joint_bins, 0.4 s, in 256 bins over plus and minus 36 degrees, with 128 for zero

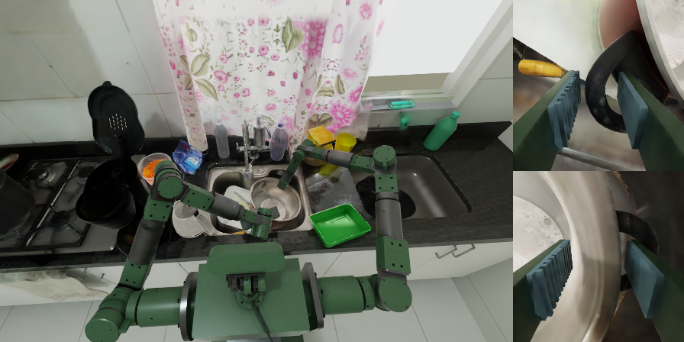R joints 14 76 -29 -70 110 60 -6, 583 -187 128, 16 14 -98, 83 -56 6, 43. L joints -53 116 26 -102 -122 53 -125, 347 -30 177, 33 10 -94, 32 -95 1, 30. Camera -118 -23 1122, 63 -2 -78, -5 -100 -2

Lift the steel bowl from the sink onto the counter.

128 128 128 128 128 129 127 0 131 126 127 127 133 131 122 0
